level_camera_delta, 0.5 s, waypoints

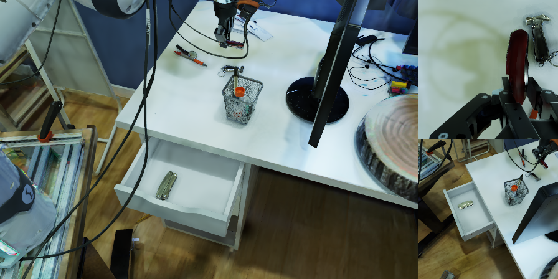R 54 666 961, 3 100 8, -37 9 -93, 25. Camera 748, 0 78 63, 100 0 0

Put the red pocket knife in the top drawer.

R490402441500528500475
